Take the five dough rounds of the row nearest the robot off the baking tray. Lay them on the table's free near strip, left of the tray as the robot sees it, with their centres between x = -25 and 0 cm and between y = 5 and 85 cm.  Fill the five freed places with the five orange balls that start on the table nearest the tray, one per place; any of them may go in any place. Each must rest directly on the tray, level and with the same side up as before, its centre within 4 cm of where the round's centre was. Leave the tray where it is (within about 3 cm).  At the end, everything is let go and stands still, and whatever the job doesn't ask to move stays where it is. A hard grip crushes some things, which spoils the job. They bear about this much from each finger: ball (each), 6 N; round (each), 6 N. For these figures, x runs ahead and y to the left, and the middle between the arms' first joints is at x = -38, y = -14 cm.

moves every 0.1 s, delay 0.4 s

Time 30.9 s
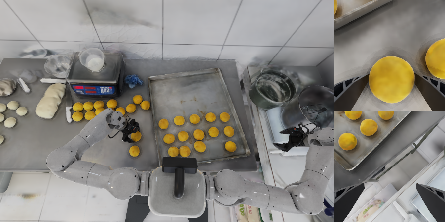C565 R665746317467590528565500576089e633688241 L450779330537592485465499406084e389690275

L505471527501498499500
L510481546501497500500
L513489559501496500500
L516496566500494500500
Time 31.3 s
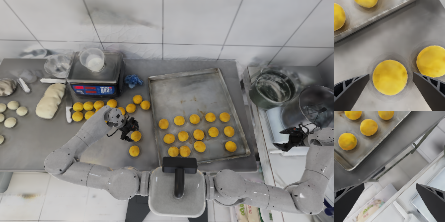C565 R665746317467590528565500576089e633688241 L451770331537592485465499406084e390689275

L516500567500493500500e531504554
L517501567500494501500e536509552
L518503565499494500500
L516506556499496500500
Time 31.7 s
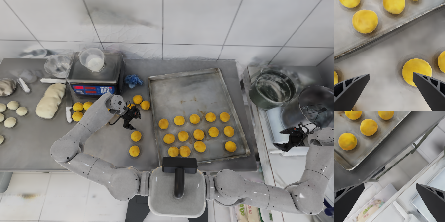C565 R665746317467590528565500576089e633688241 L455763354539591488472500404084e397687292

L514508547500497500500
L510510529
L506511515
L502507505
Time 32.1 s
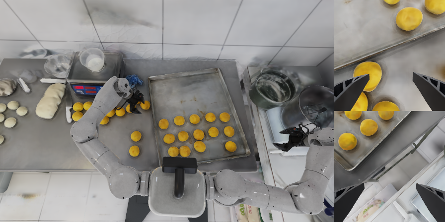C565 R665746317467590528565500576089e633688241 L461763380539592492480500402084e411689310

L501502501
hold
hold
hold
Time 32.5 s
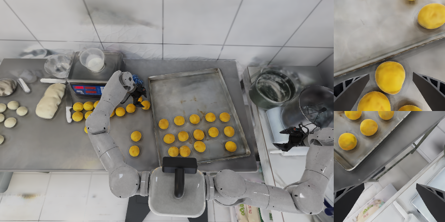C565 R665746317467590528565500576089e633688241 L464767389539592493481500402084e420691318

hold
L500504500
L500509499500502500500
L500517499500503500500
L499523500499503500500
L498524499
L499522499499501501500
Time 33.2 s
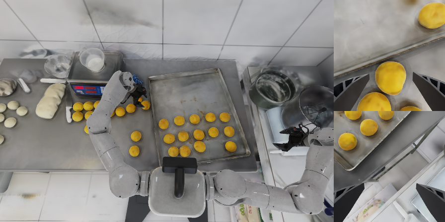C565 R665746317467590528565500576089e633688241 L464768388540591492480500402084e422692318

L500517500
L500514499
L499509499
L498506500
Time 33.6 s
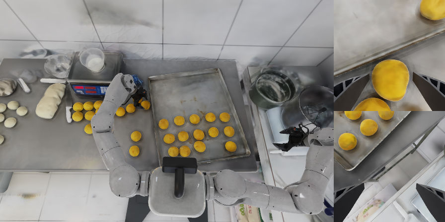C565 R665746317467590528565500576089e633688241 L463776388540591490477499403084e424696320

L499503501501500500480
L500502500500500500480e501495501
L499501499500500500489e501495501
L497500501
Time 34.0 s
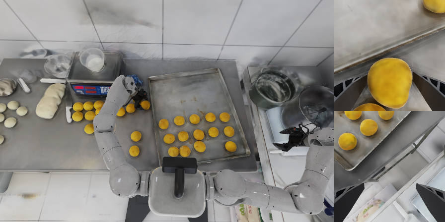C565 R665746317467590528565500576089e633688241 L463780388539591490477499403084e425697320

L498500501
L498500501
L499497500
L499494500
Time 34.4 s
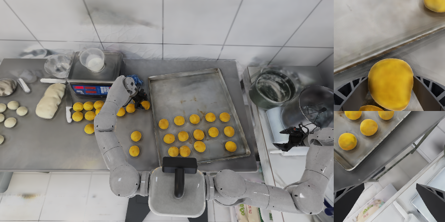C565 R665746317467590528565500576089e633688241 L464780388540591490476499403067e426697320

L500484500
L500476501
L500470502
L500468502
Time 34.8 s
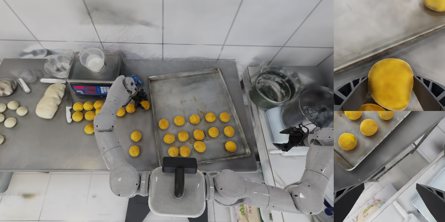C565 R665746317467590528565500576089e633688241 L463779388539591490476499403067e425695320

L501475502
L501482502
L500491500
L500496501
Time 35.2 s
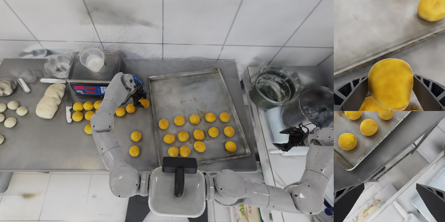C565 R665746317467590528565500576089e633688241 L463771388539592490477499403067e424692320

hold
hold
hold
hold
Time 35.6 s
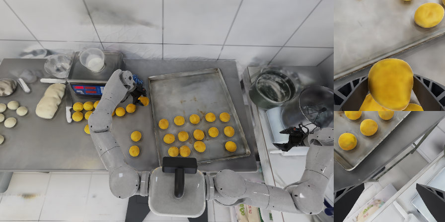C565 R665746317467590528565500576089e633688241 L463765388539592490477500403067e423689319

L507498496
L512498493
L524497484500501500500
L534496477500502500500
L547494469500504500500
L554493465501505500500
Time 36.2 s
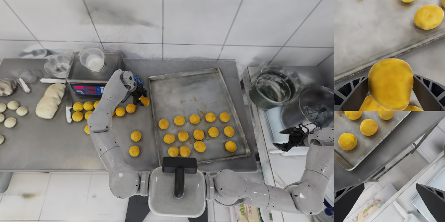C565 R665746317467590528565500576089e633688241 L466765387539591490477499403067e422689318

L560492461501506500500
L560492461500506500500
L561493461500508500500
L561494461501508499500e517508511
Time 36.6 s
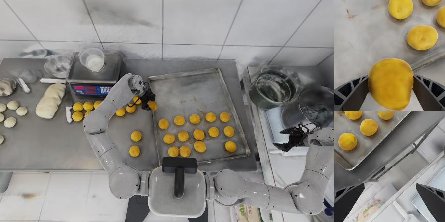C565 R665746317467590528565500576089e633688241 L481764377539592489474499403067e420687317

L562495460501508499500e521512512
L563497459500508499500
L562497459500508500500
L562496459500508500500
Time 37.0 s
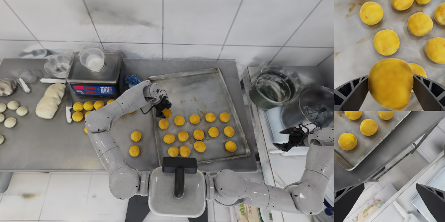C565 R665746317467590528565500576089e633688241 L508761360537592486466499406067e425685320

L562497458500508500500e543513514
L562498458500508499500e547515512
L564499456499508499500
L562499459499507500500
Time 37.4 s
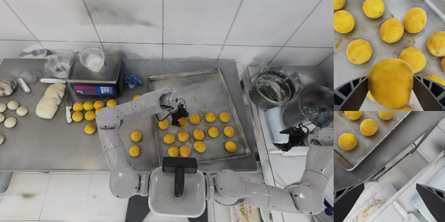C565 R665746317467590528565500576089e633688241 L532759344536592483457500410067e437689325

L562499459500507499500
L563500459500506499500
L558507461500505500500
L553514464500504500500
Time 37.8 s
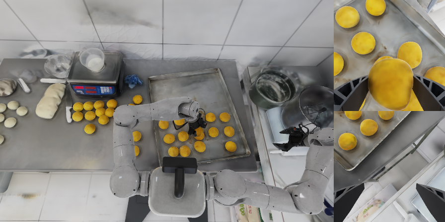C565 R665746317467590528565500576089e633688241 L556758328534592479449499414067e457692328

L535527475
L521537484
L508537493
L502532496
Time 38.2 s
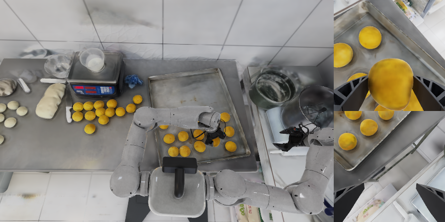C565 R665746317467590528565500576089e633688241 L580761314533592477443500418067e477695326

L500524499
L499519499
L500512499
L500508500
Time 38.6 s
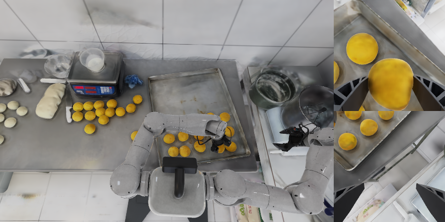C565 R665746317467590528565500576089e633688241 L585774310533592477443500418067e485702323

L501503500500501500518
L500501500500501500518
L500501500500500500510
hold
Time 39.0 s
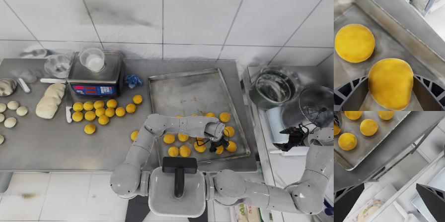C565 R665746317467590528565500576089e633688241 L585779310533592476443499418067e485705322

hold
hold
L499494500
L499488500
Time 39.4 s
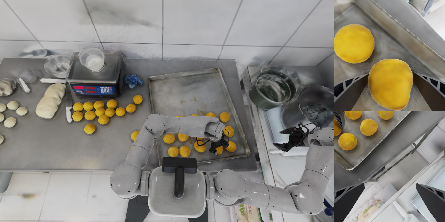C565 R665746317467590528565500576089e633688241 L585779309533591476442499418083e485705322

L499474501
L499465502
L489468503501500500506
L477475504501500500506
L473487505500497500500
L474494506500494500500
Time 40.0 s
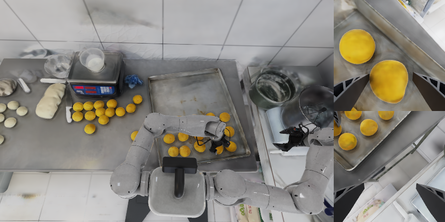C565 R665746317467590528565500576089e633688241 L584771309532591476442499418083e483702324

L479499503501487501500
L484499502501479502500e482486505
L486499498500474503500e490455504
L480500507503467507500e494449502
